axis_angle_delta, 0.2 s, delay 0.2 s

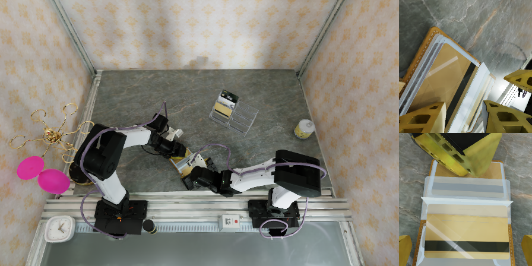R 157 17 34, 57 45 -69, 63 -78 1, 92. L 218 62 34, -15 -72 -68, -15 -66 74, 27. Camera -189 15 960, 49 -2 -87, -1 -100 2

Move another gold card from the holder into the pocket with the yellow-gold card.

right position: 0.3 0.3 -0.1; rotation: -0.66 0.25 -0.71 1.2; gripper: 9.3
left position: -1.2 0.1 -1.0; rotation: 0.67 0.66 -0.33 3.0; gripper: 2.8
